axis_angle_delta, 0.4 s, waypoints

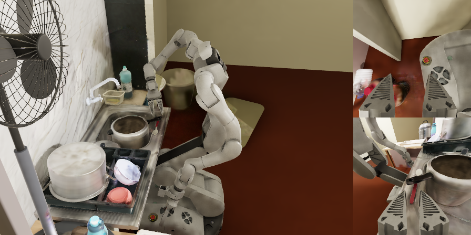R 134 -217 41, -22 76 -61, 97 18 -13, 48. L 74 326 -334, 37 10 -92, -14 -98 -17, 119. Base. Camera -33 1521 1206, 2 -83 -56, -100 -2 0

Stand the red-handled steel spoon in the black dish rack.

right position: -0.7 1.5 -2.8; rotation: 0.75 -0.65 0.06 0.8; gripper: 4.7
left position: 0.0 0.0 0.0; rotation: -0.38 -0.92 -0.12 0.1
